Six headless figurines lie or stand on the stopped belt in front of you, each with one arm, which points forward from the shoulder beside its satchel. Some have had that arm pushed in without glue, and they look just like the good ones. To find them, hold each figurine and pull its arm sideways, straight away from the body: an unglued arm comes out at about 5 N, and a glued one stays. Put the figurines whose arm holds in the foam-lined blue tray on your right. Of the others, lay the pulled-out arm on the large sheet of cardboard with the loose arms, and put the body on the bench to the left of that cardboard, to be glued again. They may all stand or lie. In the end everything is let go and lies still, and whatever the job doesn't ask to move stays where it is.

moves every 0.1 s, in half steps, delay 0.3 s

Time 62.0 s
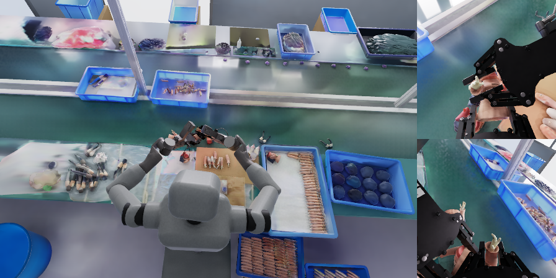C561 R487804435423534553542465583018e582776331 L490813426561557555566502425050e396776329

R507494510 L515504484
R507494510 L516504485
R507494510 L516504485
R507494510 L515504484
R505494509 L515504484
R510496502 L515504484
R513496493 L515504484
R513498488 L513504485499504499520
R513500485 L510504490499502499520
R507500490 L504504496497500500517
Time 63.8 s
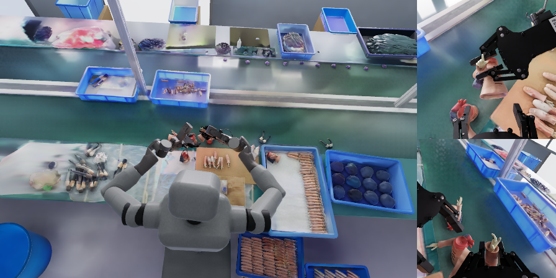C561 R495801434425534556545464582018e588775327 L486807418563557552564499423069e390774324

R556460475501512499490 L457466469
R560464474501514499490e540492452 L465474475
R562470472501514499490e537492449 L471480481
R563478471500514500490 L482490490
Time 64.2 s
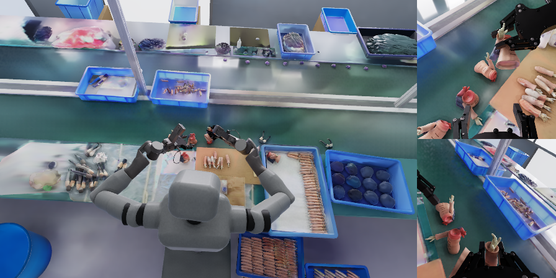C561 R507793430430534563552464578018e597773320 L478799411563557552564499423069e381769318

R566484471500514500490 L492498497
R567488470501516499490
R567490470500516497490
R566494468499514499490
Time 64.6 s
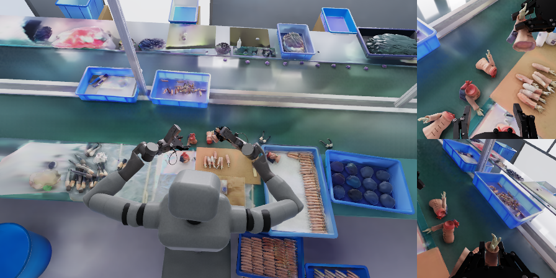C561 R520787424437533570560463571018e606769309 L473796408563557552564500423069e377766314

R569494471500514500490
R567498470500516497490
R566500468500516497490
R565500467500514497490
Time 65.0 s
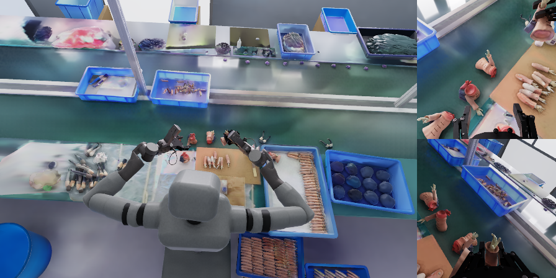C561 R532785419444534576567463565018e612763300 L473796408563557552564500423069e377766314

R566504468500514497490e526438454
R566506468499514499490e524426461
R565508467499514499490
R566508465499514496490
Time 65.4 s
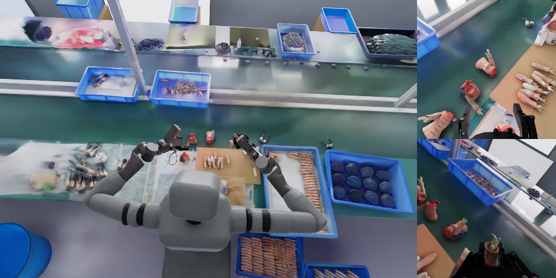C561 R547784412455533583574462556018e619749290 L473796408563558552564500423069e377766314

R563510465497514494490
R563516465497512494490
R563518465496512496490
R566518465496514496490
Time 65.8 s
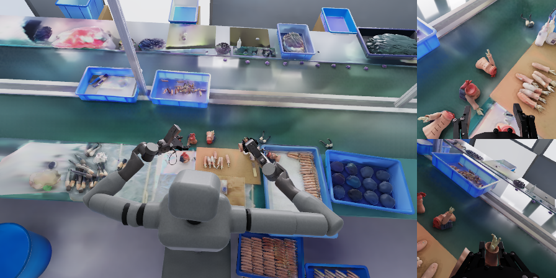C561 R561783407465532588580462546018e623729288 L473796408563558552564500423069e377766314

R565510470499514496490
R565510470500514497490
R565512470500514497490
R565516470499514499490
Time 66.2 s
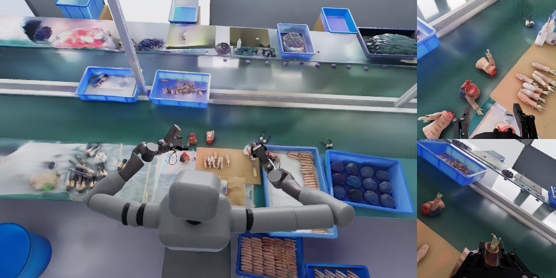C561 R572786401473534590583462540018e621710291 L473796408563558552564500423069e377766314

R565518472499514499490e498492483
R566522474500516497490e502502482
R564520475501516499490
R559528475500514500490
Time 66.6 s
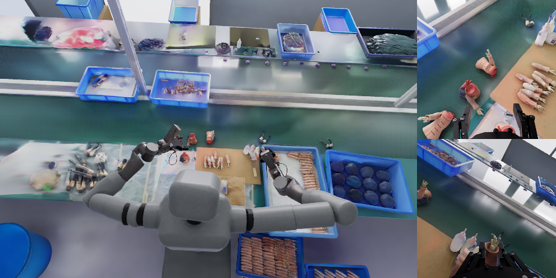C561 R585789395482534592587461532018e619704290 L473796408563558552564500423069e377766314

R559536475501512499490
R556544475500512500490
R553550475499512499490
R547550477499512499490
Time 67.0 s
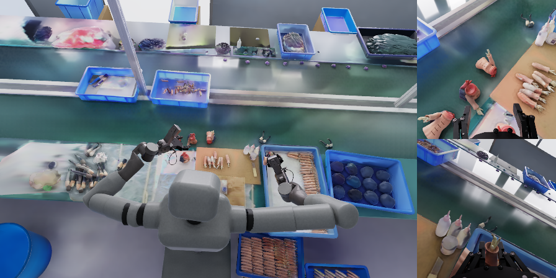C561 R597794390492534594589460522018e619705289 L473796408563558552564500423069e377766314

R543550479500510500490
R527532488
R517532492500504500490
R511534495
